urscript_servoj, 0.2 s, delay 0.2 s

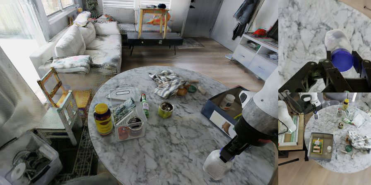R joints 14 -28 4 -160 2 135 25, 340 109 191, 0 0 -100, 15 99 0, 40. Camera 369 472 601, 59 -50 -63, -62 -78 5
servoj([0.2470, -0.4813, 0.0671, -2.8010, 0.0323, 2.3546, 0.4299])
rq_move(138)

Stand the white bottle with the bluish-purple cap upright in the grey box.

servoj([0.1657, -0.5268, -0.0619, -2.6921, -0.0409, 2.1995, 0.2802])
rq_move(255)
